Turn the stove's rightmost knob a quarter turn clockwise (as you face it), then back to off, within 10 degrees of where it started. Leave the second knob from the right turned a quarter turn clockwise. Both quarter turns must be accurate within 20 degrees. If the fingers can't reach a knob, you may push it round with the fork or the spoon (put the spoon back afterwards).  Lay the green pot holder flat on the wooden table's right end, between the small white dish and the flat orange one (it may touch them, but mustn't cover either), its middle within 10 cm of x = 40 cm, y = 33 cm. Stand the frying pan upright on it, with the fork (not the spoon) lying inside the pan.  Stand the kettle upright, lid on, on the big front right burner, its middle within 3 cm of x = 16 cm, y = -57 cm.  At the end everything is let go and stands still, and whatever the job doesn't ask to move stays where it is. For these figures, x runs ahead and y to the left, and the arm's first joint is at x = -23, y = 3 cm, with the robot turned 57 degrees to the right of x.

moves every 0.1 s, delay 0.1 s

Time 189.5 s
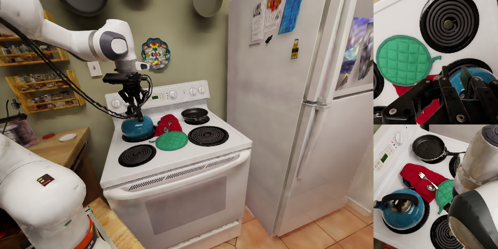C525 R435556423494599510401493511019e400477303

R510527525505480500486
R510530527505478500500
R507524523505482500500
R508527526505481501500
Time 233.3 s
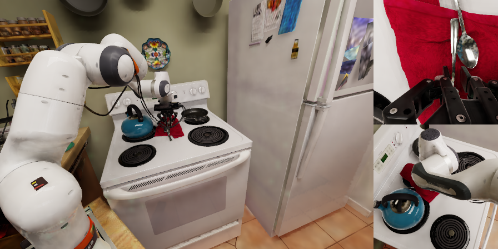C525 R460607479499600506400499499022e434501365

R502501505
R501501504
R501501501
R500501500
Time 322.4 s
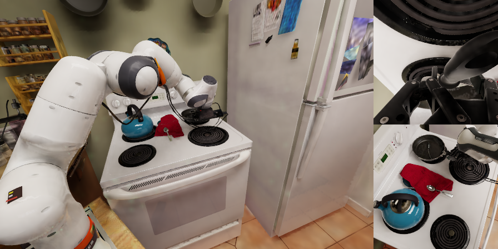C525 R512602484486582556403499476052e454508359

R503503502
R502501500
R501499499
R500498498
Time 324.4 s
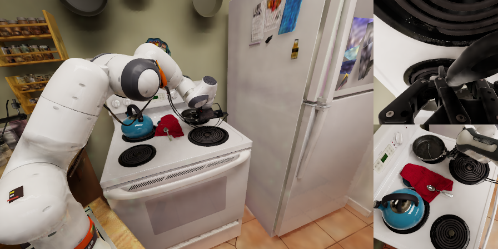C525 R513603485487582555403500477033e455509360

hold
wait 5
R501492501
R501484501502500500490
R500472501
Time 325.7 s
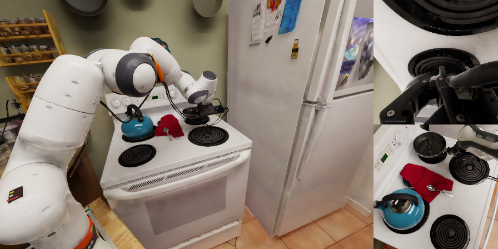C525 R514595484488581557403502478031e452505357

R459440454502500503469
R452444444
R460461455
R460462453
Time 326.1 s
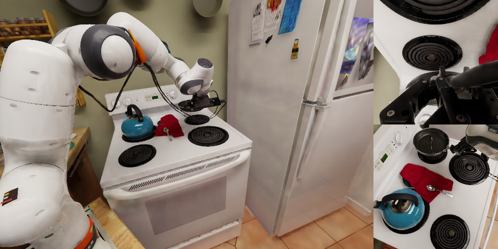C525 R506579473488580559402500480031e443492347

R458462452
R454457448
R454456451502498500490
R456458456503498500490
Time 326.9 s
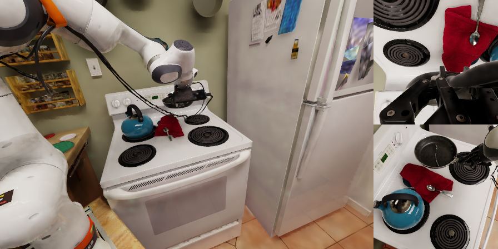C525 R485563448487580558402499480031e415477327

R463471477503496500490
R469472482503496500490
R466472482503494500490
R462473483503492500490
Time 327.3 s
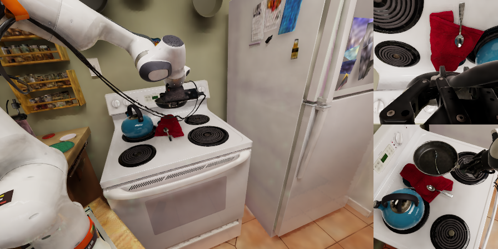C525 R478560441486581558402499478031e406476321

R457473482504490500490
R463474488504491500490
R460475488504491500490
R458476489504490500490
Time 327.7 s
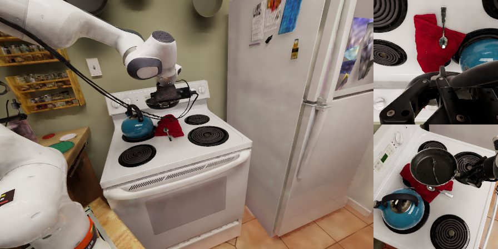C525 R467557434482581556404499472031e396477314

R453476488504489500490
R460477491504491500490
R459477491505491500490
R456477491505491501490
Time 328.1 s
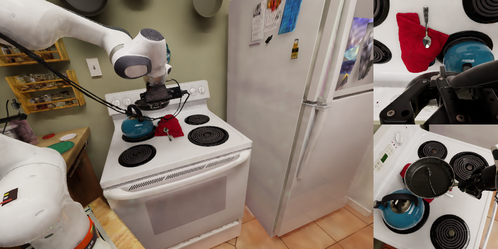C525 R455556429478581554406499465031e389479307

R452478490505490501490
R459478493504491501490
R458477492504491500490
R456477492504490500490
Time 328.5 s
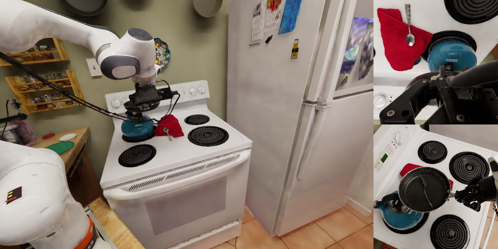C525 R444555425474581553409498458031e383481300

R452477490505490501490
R459477493505491501490
R457477492505491501490
R455477491504491501490
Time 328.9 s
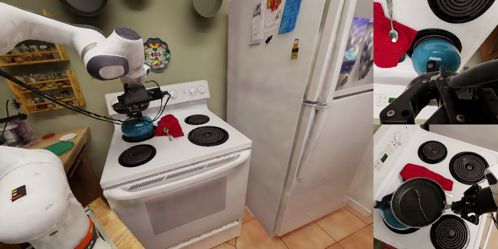C525 R433554420471581551412499452030e378485293

R450477491504490501490
R457477494504491501490
R455478495504491502490
R452480495504491502490
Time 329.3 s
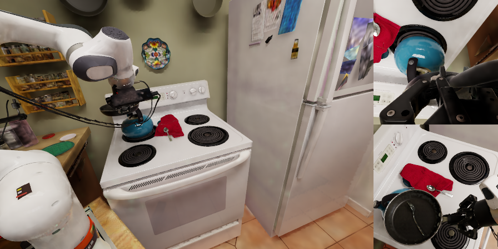C525 R422553416467581548417499445030e374488286

R447481495504491502490
R455481498504493502490
R453483500503493501490
R450485501503492501490
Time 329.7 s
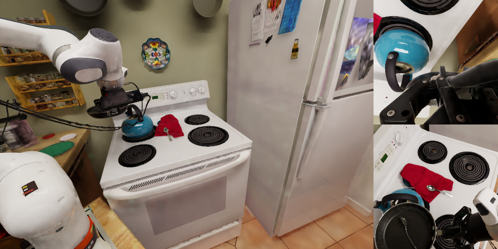C525 R410554413463580546421499438030e373492279

R445487502503491501490
R452486503503492502490
R452488506502493502490
R451490508503493502490
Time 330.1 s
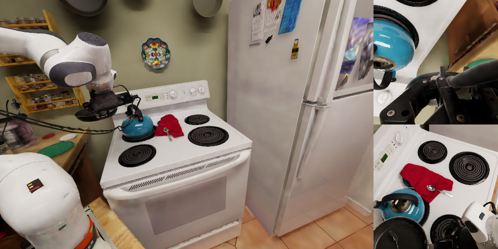C525 R398555412460580544426499433030e373495274

R446492511503493502490
R454491512503494501490
R454493515503494501490
R453494518503494501490
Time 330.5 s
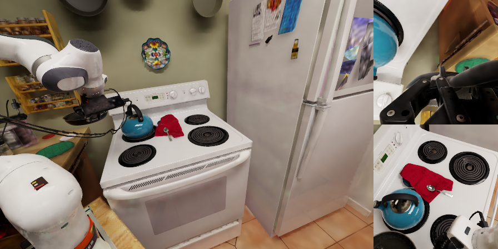C525 R386558411456581540431498428030e374496272

R449497522503494501490
R455496521503495502490
R454497523503494502490
R452498526503493503490
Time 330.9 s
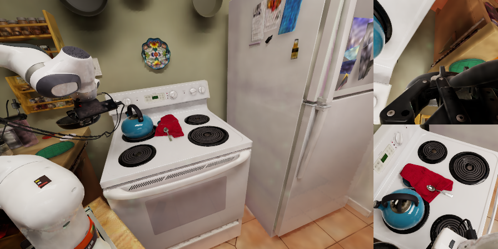C525 R376563413456581538434499425030e375495273

R446499529503492503490
R451496527503492503490
R449496529503492503490
R447496530503491503490
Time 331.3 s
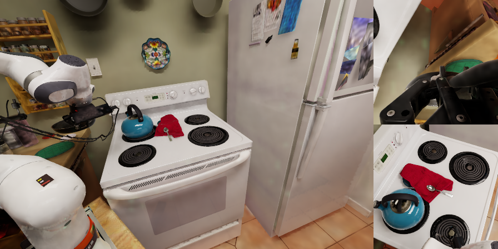C525 R367568416454581536437499422030e376492276

R442498532503490503490
R447495529503491504490
R445496529503491504490
R443497530503491505490
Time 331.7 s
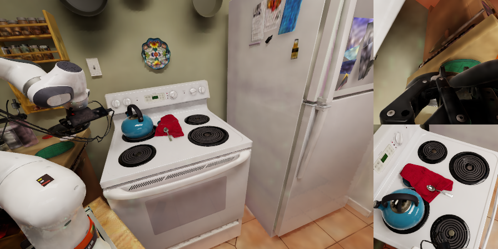C525 R357573419454582533441500419030e378488283

R439499531503490505490
R445496529503491505490
R444496530503491505490e509485547
R443496533503491505490
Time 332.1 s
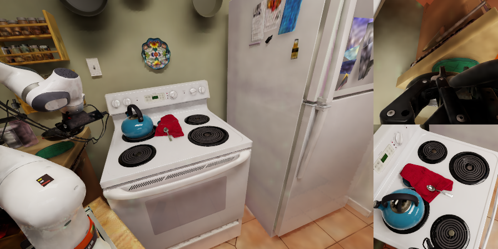C525 R347579422452583530447500416030e380484292

R441497533503491505490
R444494531503492506490
R448492529503493507490
R453489528503493507490
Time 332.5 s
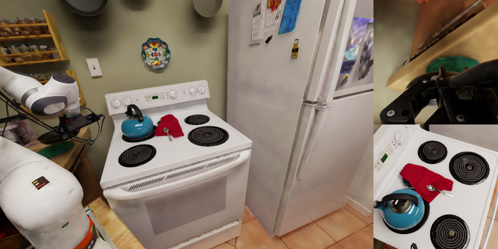C525 R337584426451583527451500413030e381482302

R457487527503494506490
R460485525503494506490
R463483523503494506490
R465482522503495506490
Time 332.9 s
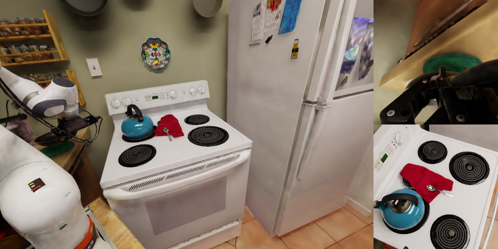C525 R331587428450583526454499411030e384480310

R467481521503495505490
R468480521503495505490
R468480520503495505490
R469479520503496506490
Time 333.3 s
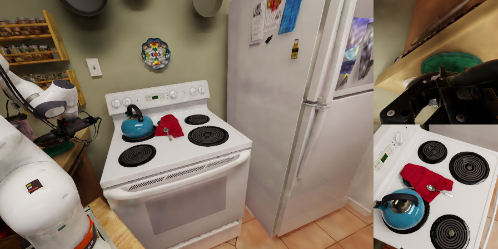C525 R328589430449583524456499410030e386479315

R471477519503497506490
R474476518503498506490
R476475518503498505490
R477475517503498505490
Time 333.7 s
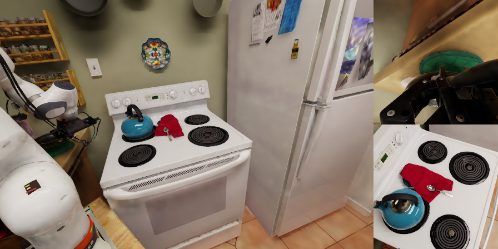C525 R327590430448582524457499410030e388479318

R477475516503498505490
R479477515503498505490
R485482512502499504490
R491489507
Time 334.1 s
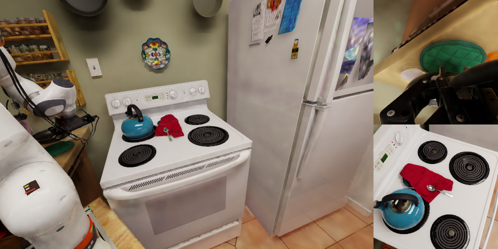C525 R322586433446580525459500409030e389479320

R497496503
hold
R501502498
R501502498
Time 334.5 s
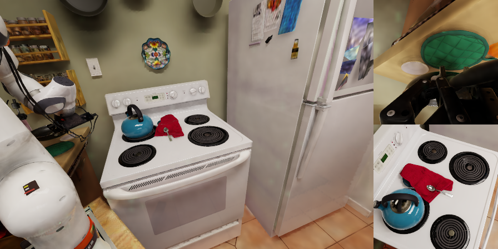C525 R320583435443579525459499409030e390479321

R502502498
R502501498
R502501499
R502501499
R502501499
R502501499
R502501499
R502500499
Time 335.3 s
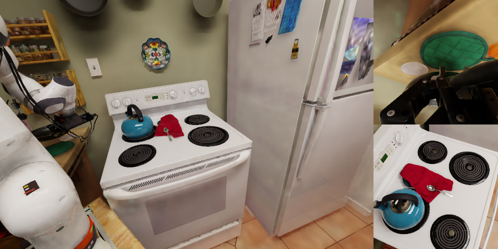C525 R320584435444579525459499409030e390479321

hold
hold
hold
R492509499
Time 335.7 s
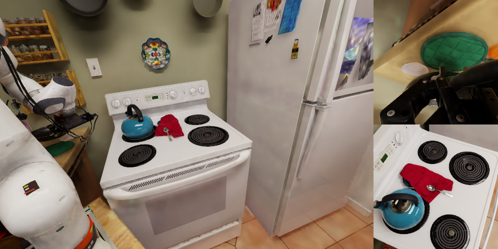C525 R321584434444579525459500409030e390479321

R484519499
R478527499
R475528499499499503490
R475523501498499506490
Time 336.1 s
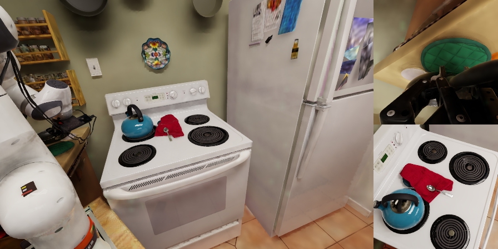C525 R319589434450582528458504410030e393479326

R479521503497499508490
R483521502497499507490
R487518501498499505490
R489516500498499504490
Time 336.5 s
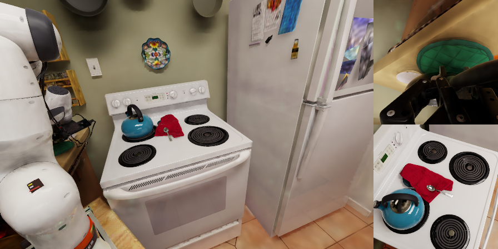C525 R316594434447580527458502409030e403481339

R491514500499499503490
R492513499
R493513499
R493515499
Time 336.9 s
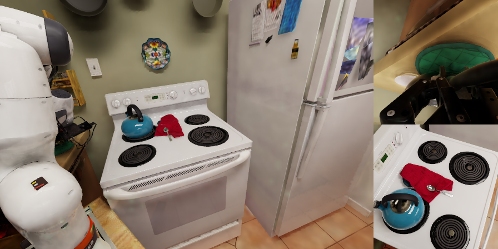C525 R315597435446580526457501410030e405483344

R494515498
R494513498
R494511498
R494509498
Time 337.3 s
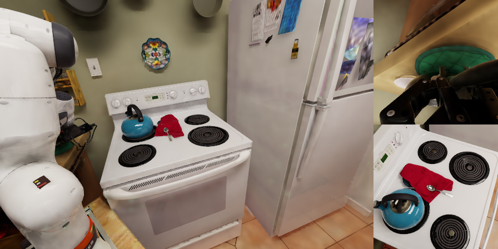C525 R314599435445579526457501410030e406484347

R495508498
R495507498
R495507498
R495506498
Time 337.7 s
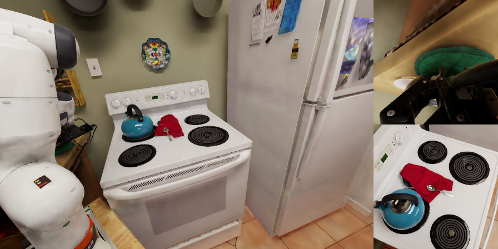C525 R314599435445579526457501410030e406484348

R496504499
R498503499
R499502499
hold
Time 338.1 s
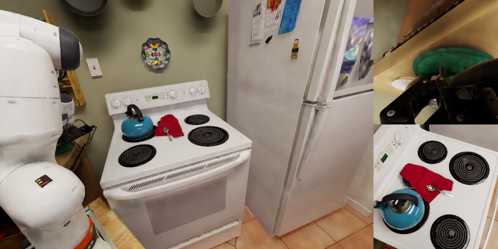C525 R313600435444579526458500409030e407485350

R500501499499499499533
R500500499500499499533
R500500499500499500533
R501500498499499500525
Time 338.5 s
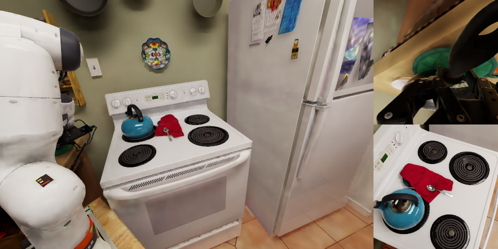C525 R313601435444579526458500409043e407485350

R502501498499500500515
R502501498499500500506
R502501498
R502501498
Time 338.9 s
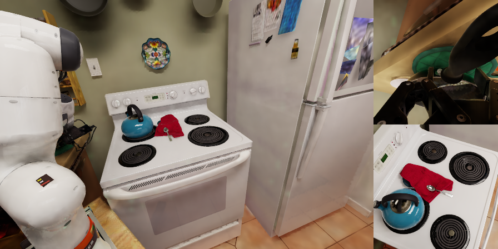C525 R313600435444579526458500409063e407485350

R502501498
R502501498
R502501498
R501500498
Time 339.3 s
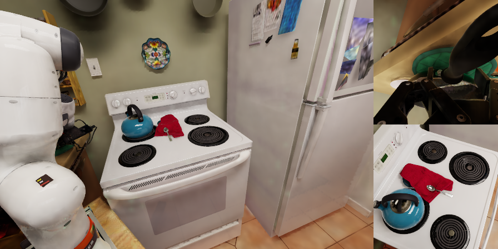C525 R313601435444579525458500409063e407485350

R500500498
R500500498
hold
R507486496
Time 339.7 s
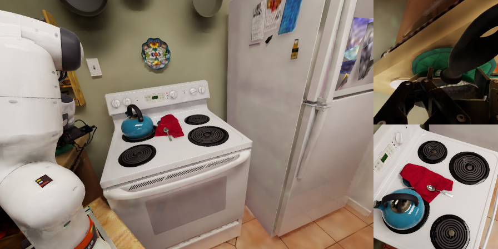C525 R313601434444579525458499409063e407485349

R513472495
R516465495
R518467496501500497500
R518477496502500495500e494486462
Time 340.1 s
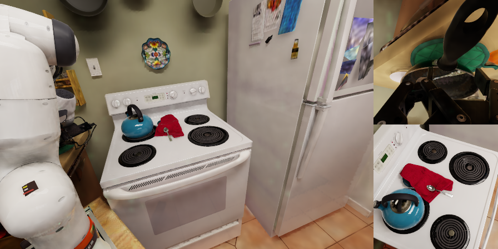C525 R314593433441577524459497409063e408482343

R519480494501501494500e513492474
R519478496500502495500
R520463497
R520447498
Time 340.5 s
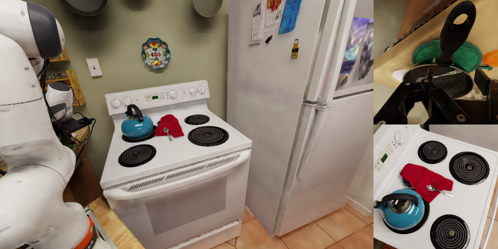C525 R319589430446581524460500408063e409479334

R513450500502501504500
R507458502502501505500
R501470503502501505500
R498478504502501504500
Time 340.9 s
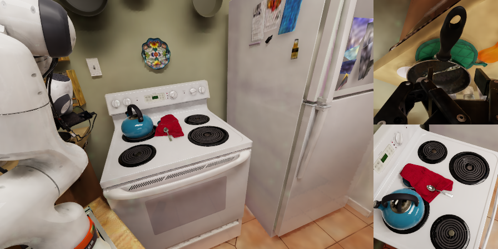C525 R324581428446581523460499408063e418478330

R496481506503502503500
R496482508503502502500
R497483508503502502500
R498486509503502502500
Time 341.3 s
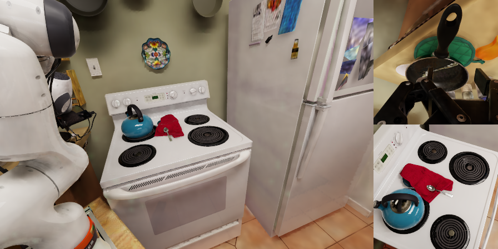C525 R324579427446581523460498409063e421478329

R499491508502501502500
R500496505
R500500503
R500502502
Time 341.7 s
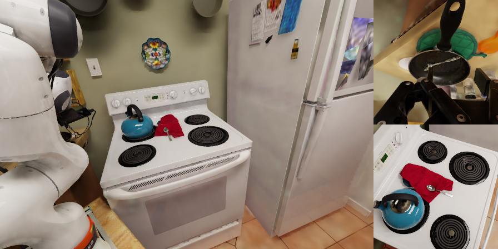C525 R323575429444579525459499409063e422479329

R500502502
R500502501
R500502501
R499502500
R498502500
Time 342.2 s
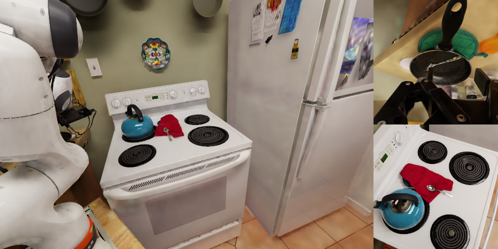C525 R324576429444579525458499409063e422479329

R498501500
hold
hold
hold
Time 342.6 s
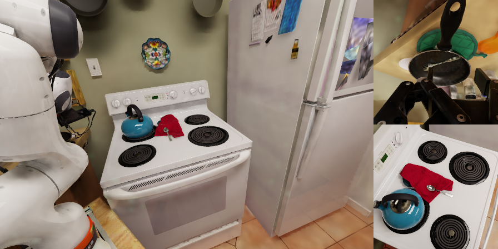C525 R323576429444579525459499409063e422479329

hold
hold
hold
hold
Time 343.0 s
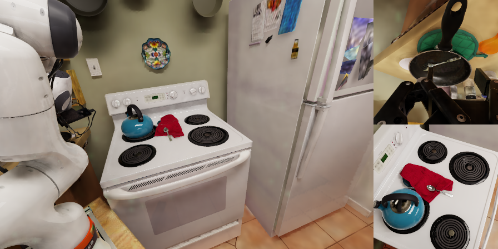C525 R323576429444579525459500409063e422479329

hold
hold
R513490500499501497500
R526479500497502495500
R543466499495503492500
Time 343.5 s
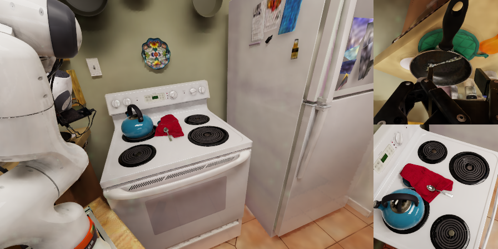C525 R324575430445580525458500409063e422479328

R555455497493504491500
R563448496492505490500
R567445495492505489500
R563452497492505490500
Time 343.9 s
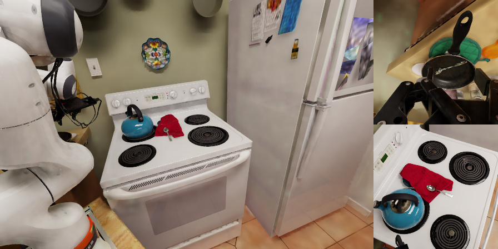C525 R338565432453586522456500410063e428479321

R557460500493505490500e522505481
R553468503494505490500e514504489
R538480501495505491500
R539484506495505491500
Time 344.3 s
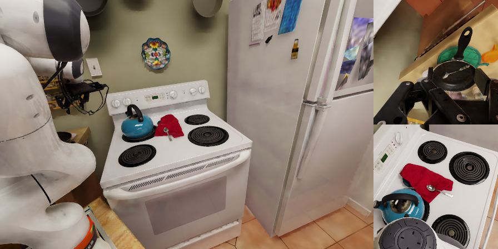C525 R352553434460590519453498412063e433480316

R543486510495505490500
R550485515494505489500
R543488514496505491500
R544491518496504491500
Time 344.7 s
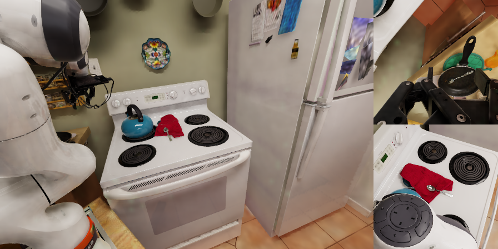C525 R361549436466593516451497413063e433480316

R545493520495504490500
R551494524494503488500
R542495520496503490500e486498515
R542495522496503490500e483498518
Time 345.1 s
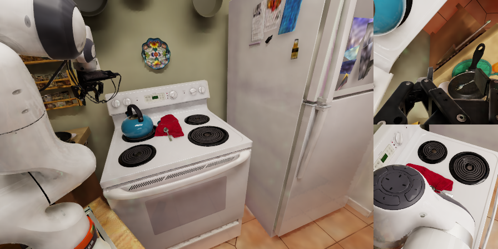C525 R371547442471595514448497415063e430479319

R543496523495503490500
R548495525494503489500
R540495520495502490500
R539495521495503491500
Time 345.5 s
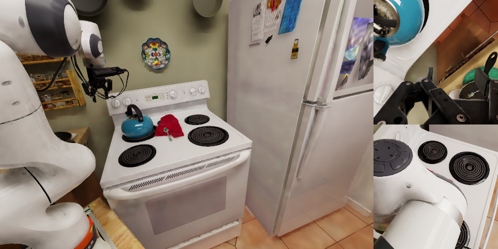C525 R380547448477597512446498416063e426478323

R539495522494503491500
R545495525493503491500
R538495520494503492500
R539495521494503491500
